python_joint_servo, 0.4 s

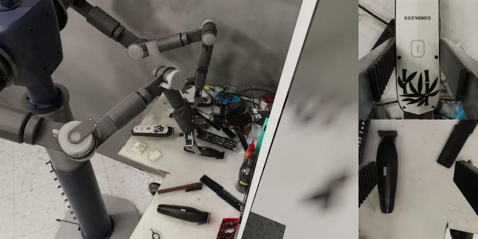R joints -16 94 24 -58 43 88 54, 639 -50 129, 41 1 -91, 0 -100 -1, 73. L joints 28 99 72 51 21 -116 3, 562 276 38, -11 -1 -99, -10 99 0, 40. Camera 732 -804 1057, -16 67 -72, 97 23 0
right.servo_j([-0.271, 1.647, 0.423, -1.009, 0.755, 1.530, 0.950])
right.gripper.move(0.073)
left.servo_j([0.497, 1.720, 1.255, 0.890, 0.374, -2.024, 0.049])
left.gripper.move(0.040)

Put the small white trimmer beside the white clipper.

right.servo_j([-0.270, 1.659, 0.424, -0.998, 0.752, 1.531, 0.953])
right.gripper.move(0.075)
left.servo_j([0.444, 1.745, 1.315, 1.020, 0.357, -2.203, 0.054])
left.gripper.move(0.030)
